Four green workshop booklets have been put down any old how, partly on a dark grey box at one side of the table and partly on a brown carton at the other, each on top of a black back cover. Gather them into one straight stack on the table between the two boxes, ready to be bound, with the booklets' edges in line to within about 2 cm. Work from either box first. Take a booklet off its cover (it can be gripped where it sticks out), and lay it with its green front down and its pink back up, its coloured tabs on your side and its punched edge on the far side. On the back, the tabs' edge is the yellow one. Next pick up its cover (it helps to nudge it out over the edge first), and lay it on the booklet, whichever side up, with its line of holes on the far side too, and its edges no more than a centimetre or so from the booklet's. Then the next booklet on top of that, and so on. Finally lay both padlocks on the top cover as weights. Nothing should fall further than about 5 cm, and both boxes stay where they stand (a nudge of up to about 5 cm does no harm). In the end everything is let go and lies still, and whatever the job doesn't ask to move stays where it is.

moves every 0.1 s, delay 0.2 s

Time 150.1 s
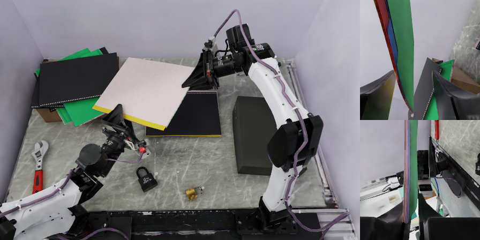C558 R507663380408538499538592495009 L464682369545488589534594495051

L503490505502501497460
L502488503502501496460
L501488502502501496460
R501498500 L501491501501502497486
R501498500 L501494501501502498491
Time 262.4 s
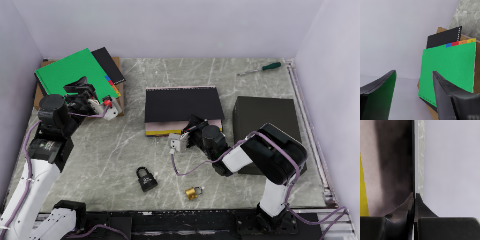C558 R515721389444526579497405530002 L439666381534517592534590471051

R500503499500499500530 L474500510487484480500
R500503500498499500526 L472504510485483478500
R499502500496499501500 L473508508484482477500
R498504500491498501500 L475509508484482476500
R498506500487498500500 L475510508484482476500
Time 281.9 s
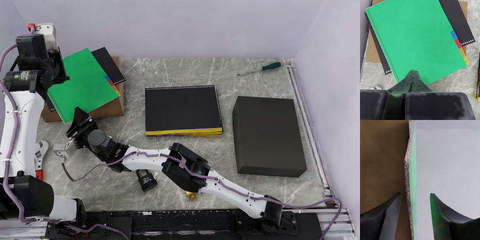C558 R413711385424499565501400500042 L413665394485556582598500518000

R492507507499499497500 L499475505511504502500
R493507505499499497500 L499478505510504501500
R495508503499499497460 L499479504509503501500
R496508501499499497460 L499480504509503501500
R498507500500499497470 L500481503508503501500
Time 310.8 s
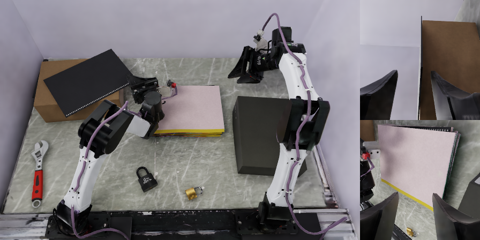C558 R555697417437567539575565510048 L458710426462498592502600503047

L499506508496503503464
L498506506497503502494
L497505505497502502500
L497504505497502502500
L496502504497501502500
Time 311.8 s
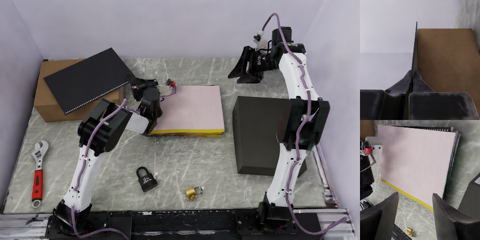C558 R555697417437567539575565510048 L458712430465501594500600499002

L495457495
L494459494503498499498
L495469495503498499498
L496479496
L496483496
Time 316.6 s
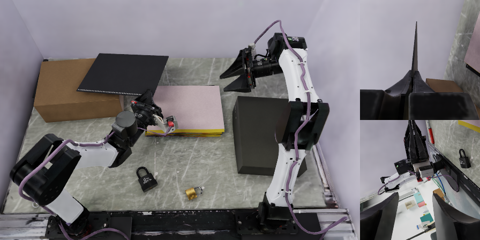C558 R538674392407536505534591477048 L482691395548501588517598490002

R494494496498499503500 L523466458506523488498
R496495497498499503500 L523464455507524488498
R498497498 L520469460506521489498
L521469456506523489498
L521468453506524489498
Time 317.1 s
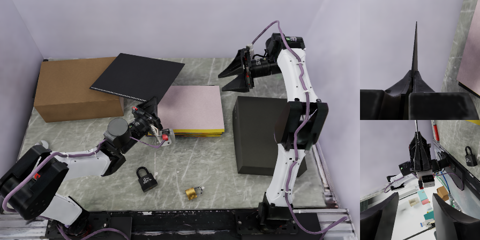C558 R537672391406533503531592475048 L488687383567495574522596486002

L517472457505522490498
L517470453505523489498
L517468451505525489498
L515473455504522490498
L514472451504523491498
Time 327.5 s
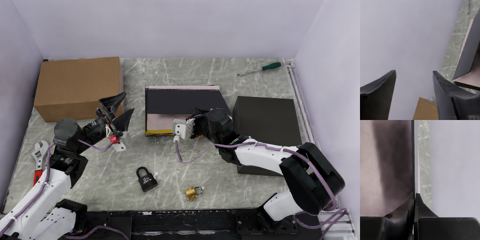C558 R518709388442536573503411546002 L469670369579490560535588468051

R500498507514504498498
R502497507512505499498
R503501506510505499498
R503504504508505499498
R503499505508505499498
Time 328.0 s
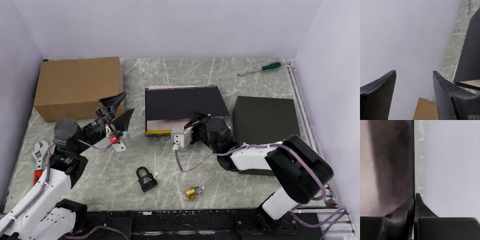C558 R517713387441531575498407537002 L469670369579490560535588468051

R503499506507505500498
R503500506506506500498
R503502505505506500498
R504503505505506500498
R504503505505506500498
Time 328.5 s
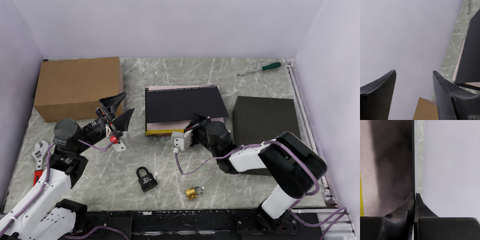C558 R516715387441529575497406534002 L469670369579490560535588468051

R504500505505506500498
R504498505504506500498
R504497505504506500498
R504497505504506500498
R504497505504506500498
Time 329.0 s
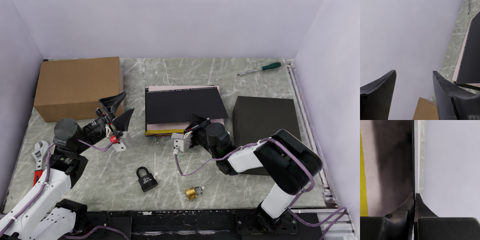C558 R516717387441529575496406533002 L469670369579490560535588468051

R504498504503505500498
R505498504503504499498
R504498503502503500498
R503499502
hold
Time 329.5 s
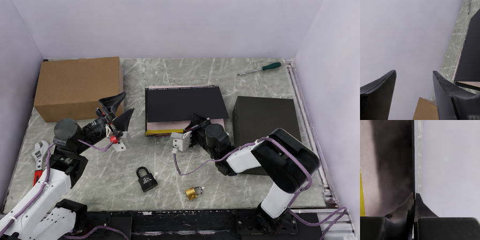C558 R517717388444526578498405530002 L469670369579490560535588468051

hold
hold
R499502499
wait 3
R499502499
R499503499
R499506499
R499507499500500500498
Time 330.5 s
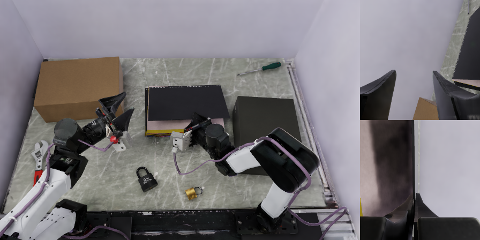C558 R518716388445525580498404529002 L469670369579490560535588468051

R499506499500500500531
R499503499501501500531
R499502499500500500527
hold
R499502501496500500500
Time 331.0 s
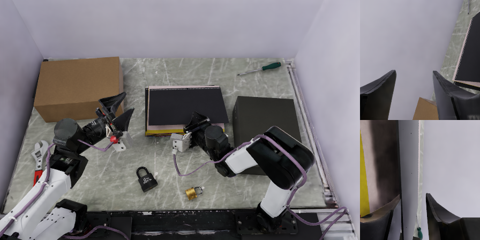C558 R517719388445527579497405530031 L469670369579490560535588468051

R498503501493500500500
R498506501487499500500 L502502499499501501500
R496505501483499501500 L504504497498502503500
R496499503481499502500 L508510493495504508500
R495498503479499503500 L513515489493505512500
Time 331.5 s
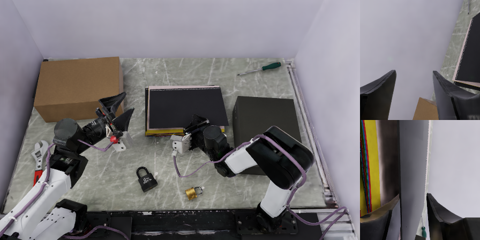C558 R518723387446534577494407537032 L469670369579491560535588468051

R498503501477500502500 L517521482490508517506
R500508498476500501500 L520528477488510520506
R501509492477500500500 L517536475486511523508
R502506487480500500500 L515542475484511525500
R502501481486501501500 L513546474484511526506
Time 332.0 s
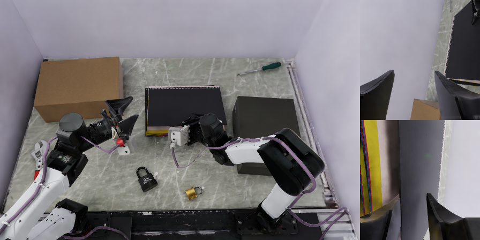C558 R516724388445549568495417555032 L473674365584507554519590460057

R502496477490501502500 L512548473483511526500
R503489476494502502500 L509549472484511526505
R503487472496502501500 L506549472484511527500
R507481472496502501500 L503547473485511527506
R512475476497503500500 L501543472486511526500
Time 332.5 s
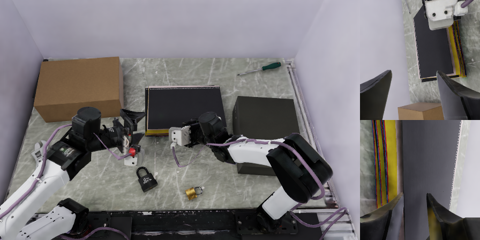C558 R517725382445556562495424565032 L480686357584538538487583446064

R522469485497506501500 L499539473487511524506
R529467491497507502500 L497536473488511523500
R528472495497507501500 L496530477489509519500
R533473500497508502500 L495526478491509517500
R535472503498508503500 L495523479491508516500
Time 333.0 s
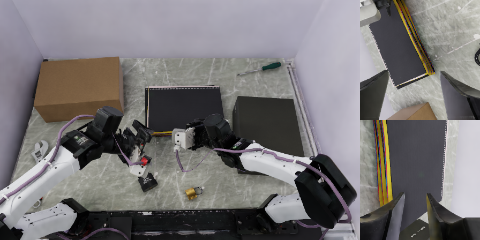C558 R520713376444553564498423563032 L482699349573565519458566437071

R537466505499508505500 L495523479491509516500
R526469504499506505500 L496517482492507513500
R523467503500504506500 L495517482492507513506
R524468502500504506500 L494517481492507514506
R531466501500505506500 L495519480491509515505
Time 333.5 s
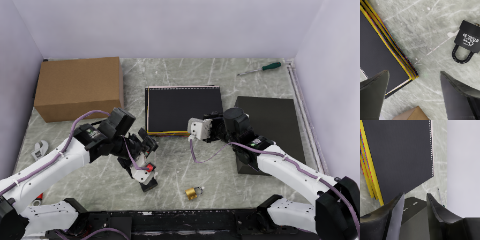C558 R533704378451551571508422562032 L481707344562578507443552436072

R526468501500505506500 L495517482492507513500
R524465499501504506500 L493517482492507513500
R524467498501504506500 L492516481492508514500
R530466497500505507500 L493517480491509515500
R525469498501505506500 L493515482492507513500
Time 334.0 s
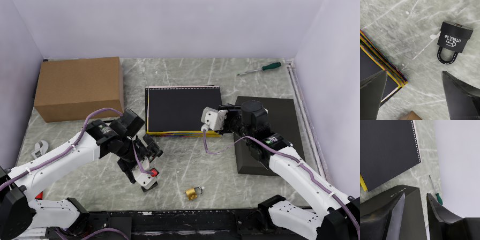C558 R544694380454546576518421559032 L481712341551586496432538438077

R523466496501504506500 L491516481492507513506
R521468495501503506500 L490515481492508513506
R523468494501504507500 L491514481491508514505
R523468494501504507500 L492514482491508513500
R516472493501503506500 L491512482492507513500
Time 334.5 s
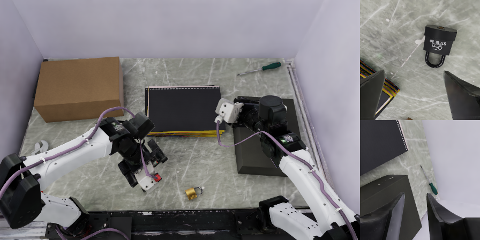C558 R554685381459541581527420554032 L481718337539591486423524442082

R511477493500501505500 L490510483492506512500
R507481493500501505500 L490509483493506511500
R507483493499501505500 L490508485493505510500
R507483494500501505500 L490507485494505509500
R506482494500501504500 L491505486494504508500
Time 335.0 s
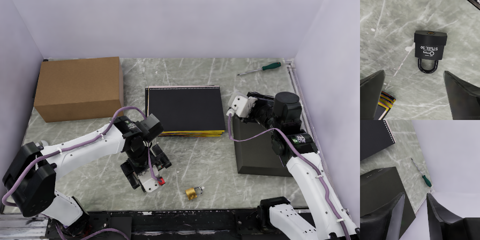C558 R561678381462538584532420550032 L481722335529593479417514446083

R504484494500500504500 L492504486494504507500
R502485494500500504500 L491505486494504508500
R503485494501500504500 L491506485493505509500
R502486494500500504500 L491505485494504508500
R501486494500500504500 L491503487495503507500
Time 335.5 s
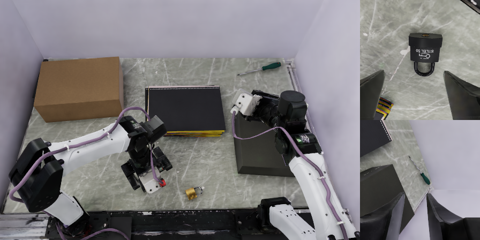C558 R563676381463537585534420549032 L480724334524594476415508448083

R500487495500499503500 L491501488496502506500
R500489495500499503500 L491500488496502505500
R500490495 L491500488495502505500
R500490495 L491500488495502505500
R499490496 L492500490496502504500
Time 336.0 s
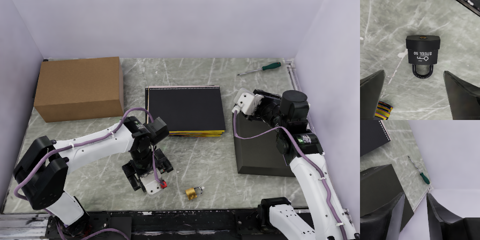C558 R564674380463536585535420549032 L480725333520595474414504449083

R499494497 L494500492497501503500
R499498498 L496500495
R500502499 L498500497
R500502500
hold
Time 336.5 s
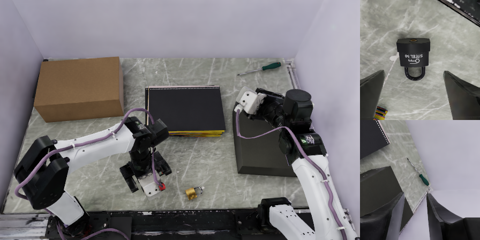C558 R564672379461535585537421549032 L478725330515594470413499451083

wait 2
L502504501
L503507501
L504517501
L505527501
L504537500
L503540500
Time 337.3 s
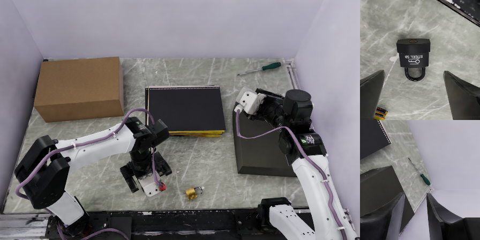C558 R564672379461535585537421550032 L479726330515594470413499451083

L504535502
L505530503
L505521503502499498500
L503516502
L502511501501499499460
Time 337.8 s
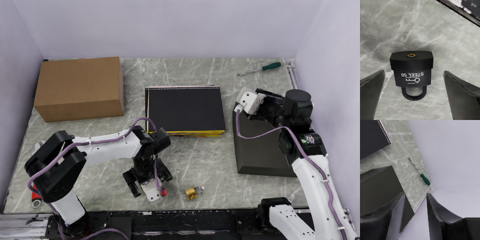C558 R564672379461535585537421550032 L479738330514594469413497452083

L500509500500499499460
L498508499500499500460
L499507499500499500460
L499507499500499500460
L499507499500499500460
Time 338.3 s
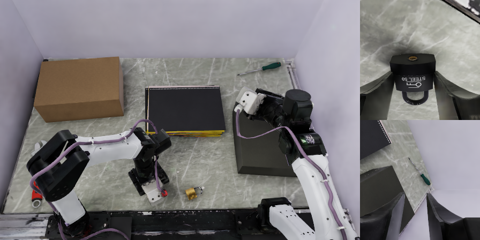C558 R564672379461536585537422550032 L480740330515594470413498452053

L499507499
L498507498
L498507498
L498507499
L498503499
L498499499
L498488499
L499477499
L500465499
L500453499
L502452501
L500456501
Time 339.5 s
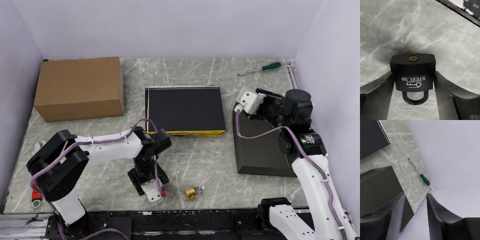C558 R564672379461535585537421549032 L479738330513594469413496452053

L497469498
L496478497
L498483498
L500483500
L502483501502499497490
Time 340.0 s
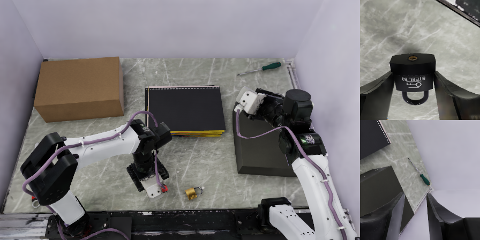C558 R564672379461535585537421549032 L479730330513594469413496452053

L502484502502499497490
L502489501
L501495500
hold
L500502499
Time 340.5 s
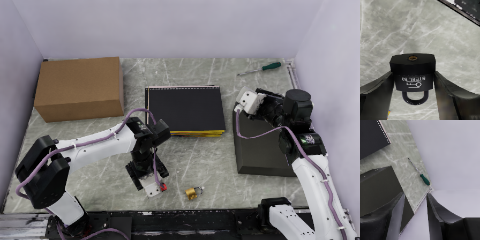C558 R564672379461535585537421549032 L480725330516594471413499451053

L501502500
L501502500
L501502500
L501502500
L501502500
L501502500
L501502500
L501502500
L501502500
L501502500
L501502500
L501502500
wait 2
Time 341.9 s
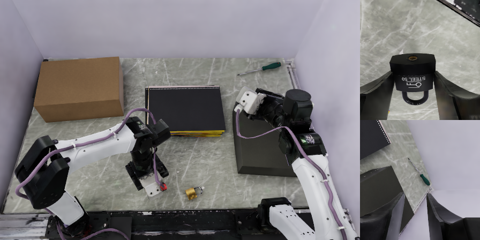C558 R564672379461535585537421549032 L480725330516594471413499451053

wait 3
L502498505500498501490
L505496511500495501490
L512492524500489502490
L518486535500484502490
L514486533500485502490
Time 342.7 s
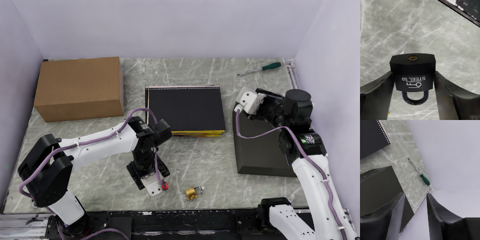C558 R564672379461535585537421549032 L481726331515594470414498450053

L511487535500483502490
L507488534499482504490
L508487536499480504490
L511487542500479504490
L509487543500478503490
